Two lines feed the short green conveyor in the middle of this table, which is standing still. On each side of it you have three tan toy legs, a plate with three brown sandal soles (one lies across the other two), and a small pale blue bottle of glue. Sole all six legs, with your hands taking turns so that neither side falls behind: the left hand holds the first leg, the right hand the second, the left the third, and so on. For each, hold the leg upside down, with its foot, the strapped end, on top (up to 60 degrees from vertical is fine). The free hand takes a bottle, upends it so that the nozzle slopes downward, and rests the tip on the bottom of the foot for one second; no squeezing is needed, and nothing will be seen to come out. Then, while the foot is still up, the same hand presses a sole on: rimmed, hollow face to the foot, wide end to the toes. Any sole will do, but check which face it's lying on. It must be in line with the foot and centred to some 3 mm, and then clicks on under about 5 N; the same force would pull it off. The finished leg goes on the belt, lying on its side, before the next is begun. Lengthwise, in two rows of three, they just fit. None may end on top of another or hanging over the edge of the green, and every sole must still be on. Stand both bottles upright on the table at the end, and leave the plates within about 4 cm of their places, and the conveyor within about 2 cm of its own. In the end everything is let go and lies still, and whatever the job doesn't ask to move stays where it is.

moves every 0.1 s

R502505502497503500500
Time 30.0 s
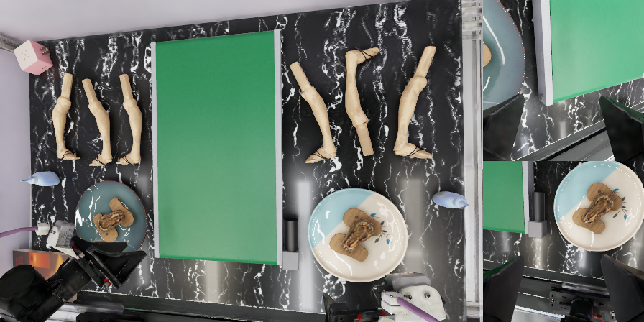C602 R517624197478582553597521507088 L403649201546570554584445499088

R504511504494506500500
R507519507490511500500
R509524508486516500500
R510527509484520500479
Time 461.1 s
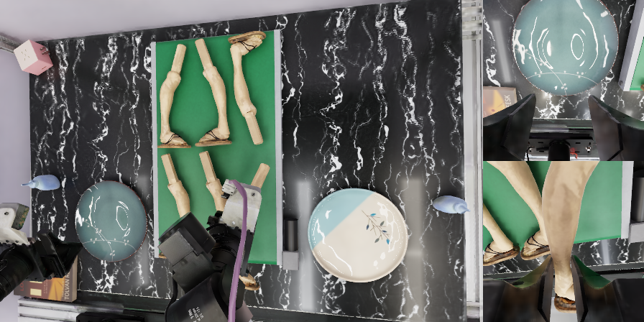C602 R462645207492599515596511476020 L373635206499592540600500502062

R509513499512489486490 L502501501
R509512502512490488490
R509513500511490487490
R506511502509491489490
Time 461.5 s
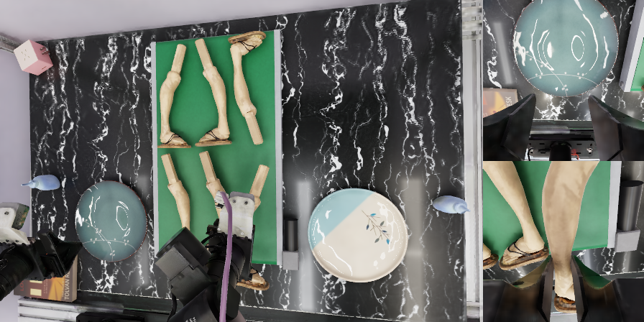C602 R465649205502597524599501487020 L373635207499591541600501501062

R503509507507494492490
R503509509506495494490
R503510509505496494490
R504512508504496494490
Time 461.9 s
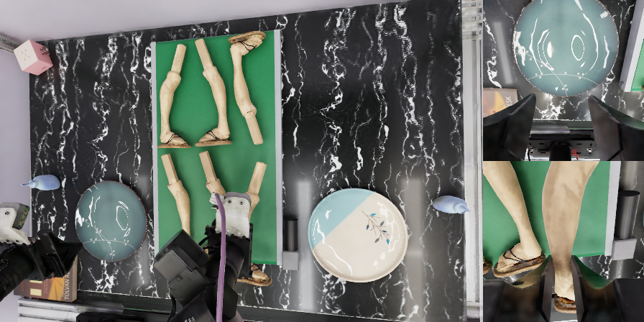C602 R465651206504596528600499490020 L373635207499591540600501501062

R503511507503497494490
R503510506503497495490
R502509504502498495490
R503509503501498495490
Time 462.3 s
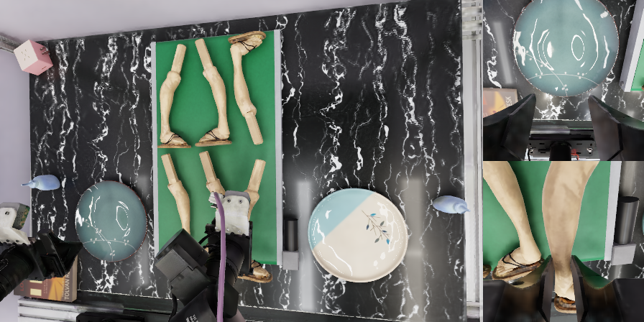C602 R465652207504595530600499491020 L373635207499591540600501501062

R503507502501498495490
R502507502501498495490
R502507502501498495490
R502507502500498495490
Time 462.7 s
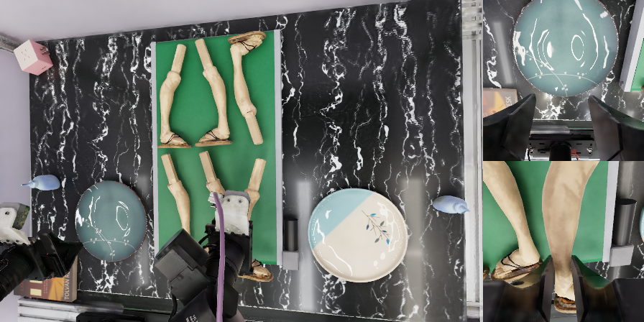C602 R466652208505595531600497492020 L373635207499591540600500501062

R501507501500499496490
R500507500
R500503500
hold
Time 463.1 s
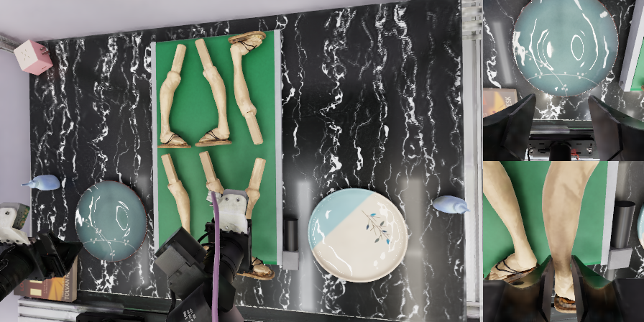C602 R466654208508595531600494493020 L373635207499591540600500501062

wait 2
R497506505
R495513509500502501490
R495513509
R496515510501503502490
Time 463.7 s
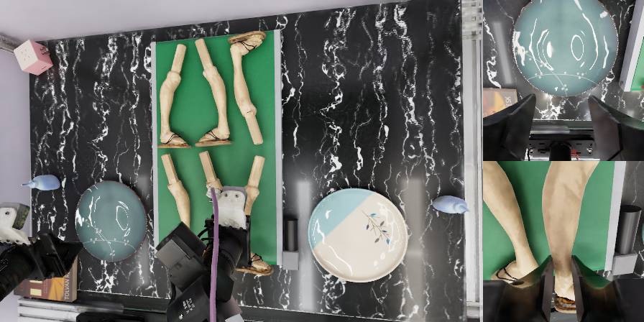C602 R465657209509595530600493493020 L373635207499591540600500501062

R497512509501503502490
R498512509501503502490
R499513508500503502490
R501512506500503501490
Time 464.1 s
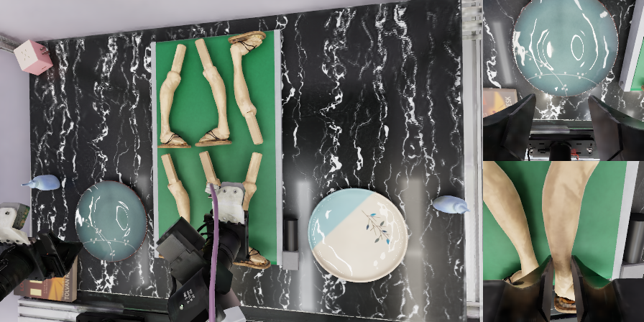C602 R464659211507595532600495493020 L373635207499591540600500501062

R502511505500503501490
R502510505500503501490
R503511505
R503512505
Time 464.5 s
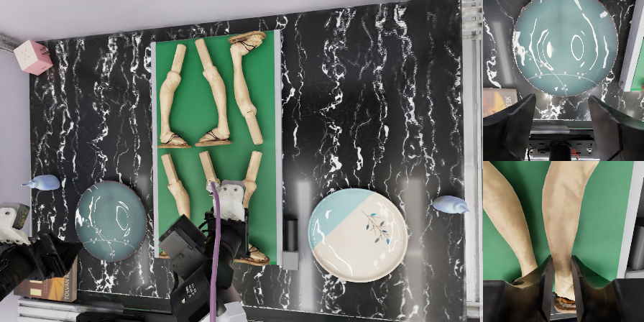C602 R463662212507594532600495493020 L373635207499591540600500501062

R504509504
R503506503
R503503502
R503502502
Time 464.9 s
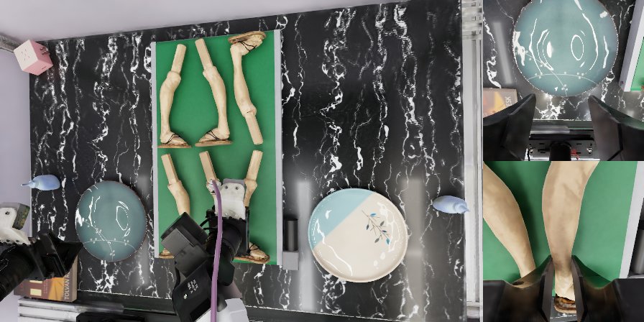C602 R463664212507594532600495492020 L373635207499591540600500501062

R504502501
R504502501
R503502501
R502502501
hold
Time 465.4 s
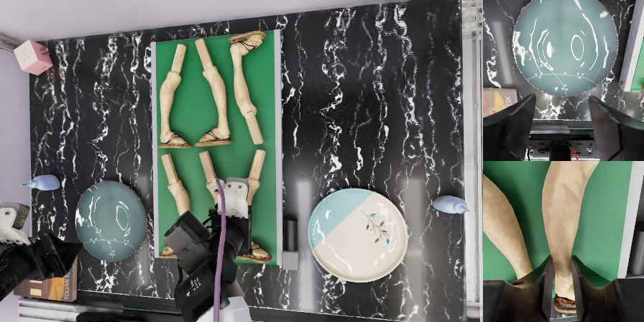C602 R464664213508594532599495491020 L373635207499591540600500501062

hold
hold
hold
hold
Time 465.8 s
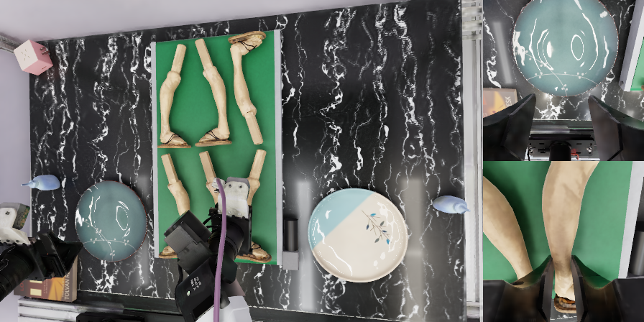C602 R464664213508595532599495490020 L373635207499592540600500501062

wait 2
R500500499500500501516
R500500499500500501516
R500500499500499500515
hold
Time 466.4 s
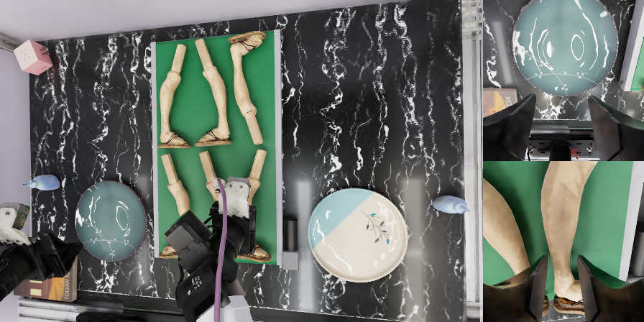C602 R464665213508595532599495490035 L373635207499592540600500501062

R499498499
R499498499
R499498499
R499488497
R500477495
R501459492
R501441490
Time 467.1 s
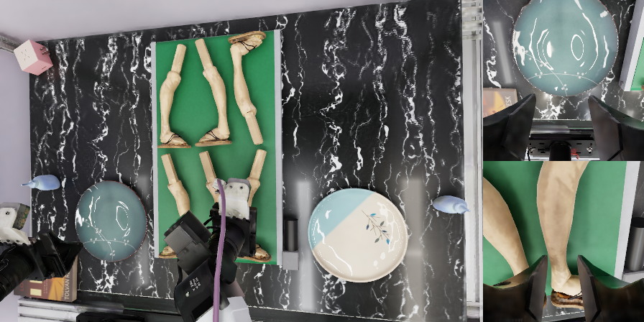C602 R465662212509595530599494490035 L373635207499592540600500501062

R515432489503499503500
R532433486503497503500
R546450484502496501500
R553467487500496499500
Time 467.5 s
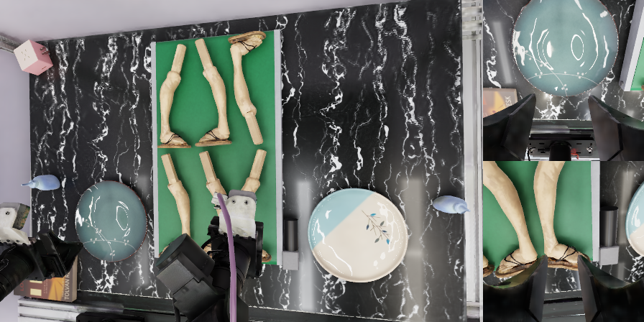C602 R472642211504593537600500490035 L373635207499592540600500501062

R551484488498495497500
R548493489498494497500
R545493491499493499500
R544490493500493500500
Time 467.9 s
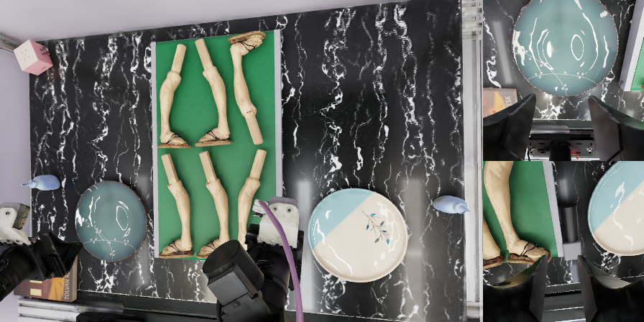C602 R488640208506593536600497491035 L373635207499592540600500501062

R542488497502492501500
R541489498503491502500
R539493498503491502500
R536493500503491502500
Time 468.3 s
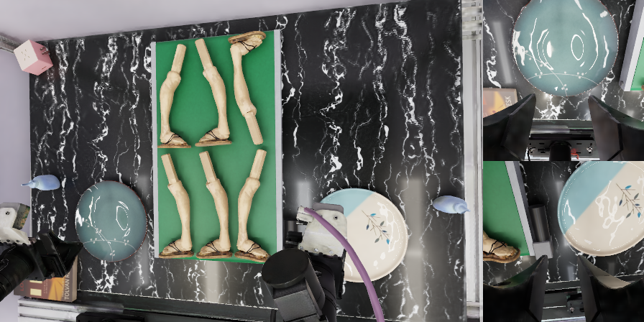C602 R503637207504593537600498492035 L373635207499592540600500501062

R530493502503491502500
R524494503503491501500
R519496502503492501500
R513497501503493501500
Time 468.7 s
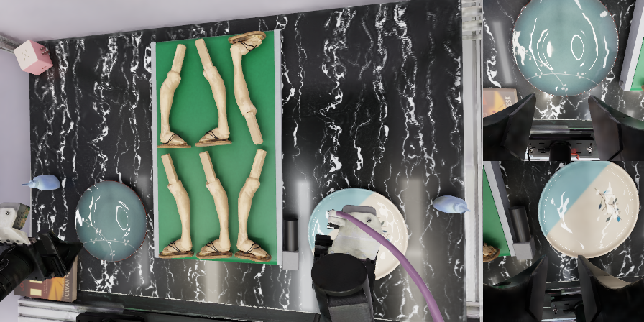C602 R512636208503592538600499495035 L373635207499592540600500501062

R510496502503493502500
R508496503503494502500
R507496503503495502500
R506497503502495501500
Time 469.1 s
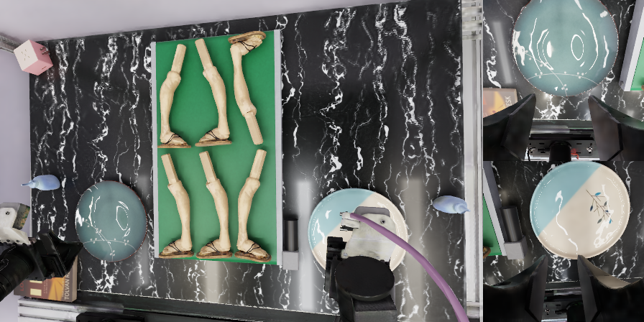C602 R516636207502592539600499497035 L373635207499592540600500501062

R505496502502496501500
R505496502503496502500
R505496502503496502500
R502496502503497502500
